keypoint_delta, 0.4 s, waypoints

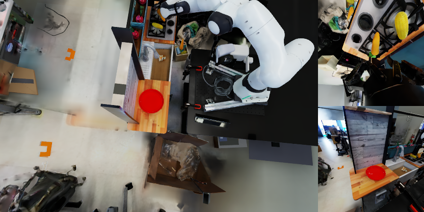R 32 1027 993, -25 90 37, -85 -2 -52, 63. Camera 1144, 2 98 21, 100 -2 0

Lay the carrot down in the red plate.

R511500504497499500505501504
